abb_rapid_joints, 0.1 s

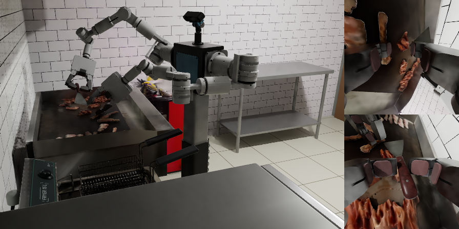R joints 43 61 65 65 -126 -71 40, 623 -464 478, 49 59 -64, 87 -36 34, 0. L joints -2 110 5 -72 -54 50 -149, 580 -304 416, 47 -59 -65, 41 -51 76, 70. Torso joints 338. Base. Camera 1292 1547 1069, -54 -77 -34, -82 58 0
T_ROB_R: MoveAbsJ [42.8,60.6,65.2,65.0,-125.6,-70.6,40.5], vmax, fine, tool0;
T_ROB_R: g_MoveTo 0.0;
T_ROB_L: MoveAbsJ [-1.7,109.7,5.4,-72.4,-53.6,50.4,-148.9], vmax, fine, tool0;
T_ROB_L: g_MoveTo 70.4;
Set_torso [338.1];
Set_base [0.0,0.0,0.0];

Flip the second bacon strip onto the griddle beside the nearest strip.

T_ROB_L: MoveAbsJ [-1.5,108.4,5.4,-73.7,-53.6,50.0,-148.4], vmax, fine, tool0;
T_ROB_L: g_MoveTo 70.7;
Set_base [0.0,-0.1,0.0];
